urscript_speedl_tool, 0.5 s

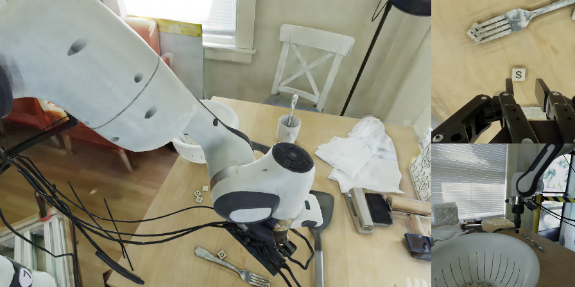R 115 629 264, 0 100 0, -68 0 73, 30. Camera 688, -2 70 72, 100 2 0

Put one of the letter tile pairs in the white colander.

speedl(in_tool([-0.001, 0.001, 0.051, 0.00, -0.01, 0.02]), a=5)
rq_move(167)
